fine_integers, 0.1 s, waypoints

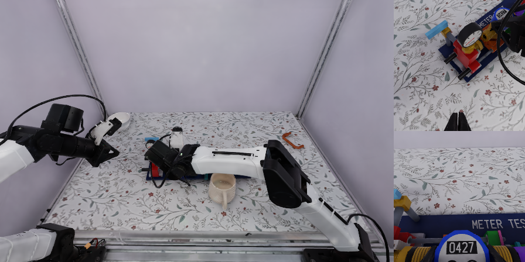R 341 91 124, 88 3 -47, 3 -100 -1, 45. L 255 292 206, 52 -43 -74, -64 -77 -1, 0. Camera -173 6 660, 77 2 -64, 1 -100 -2
34071,9090,12420,-26782,-329,-16019,4479,25486,29227,20581,25600,-9360,9884,0

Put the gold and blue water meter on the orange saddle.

34186,9076,11508,-26769,-367,-15881,0,25495,29239,20585,25470,-9485,9812,0
